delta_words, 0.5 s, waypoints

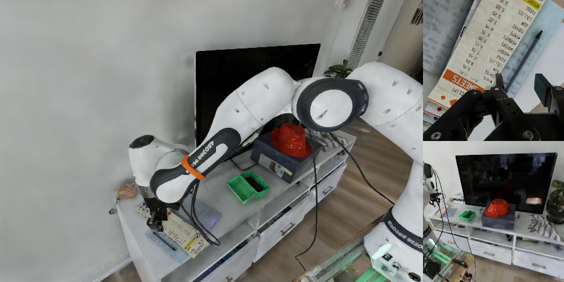R -142 645 466, 9 100 -3, -13 -1 -99, 42. Camera 731, 3 53 85, 100 -5 0

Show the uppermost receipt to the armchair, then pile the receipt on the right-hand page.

R left 17 up 11 away 38 tipnear 2 ccw 27 tipleft 4 close 1
